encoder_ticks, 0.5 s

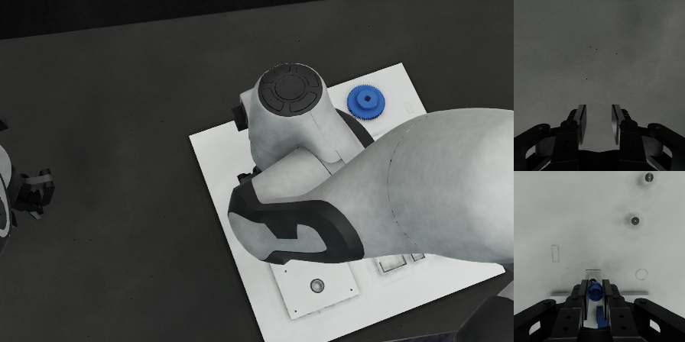R joints 15 17 6 -140 -4 155 -30, 446 -63 50, -1 0 -100, 18 -98 0, 13. L joints 14 -10 -9 -148 -2 139 -48, 430 290 181, 0 0 -100, 18 -98 0, 26. Camera 157 26 1007, 31 -6 -95, -18 -98 0
2222,2238,2121,458,2007,3817,1706,13,2210,1936,1944,361,2022,3624,1499,26

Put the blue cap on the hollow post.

2229,2252,2117,461,1991,3839,1722,0,2210,1936,1944,361,2022,3624,1499,26
